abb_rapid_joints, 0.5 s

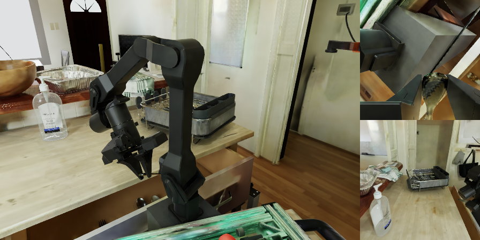R joints 20 88 51 -83 -2 -101, 116 47 90, -47 -14 -87, 73 48 -48, 19. Camera -337 258 451, 75 -54 -39, -58 -81 0
MoveAbsJ [20.5,88.4,51.4,-82.8,-1.6,-101.3], vmax, fine, tool0;
g_MoveTo 18.9;

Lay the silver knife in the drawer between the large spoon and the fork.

MoveAbsJ [16.9,92.0,46.0,-67.2,-2.7,-124.5], vmax, fine, tool0;
g_MoveTo 0.0;
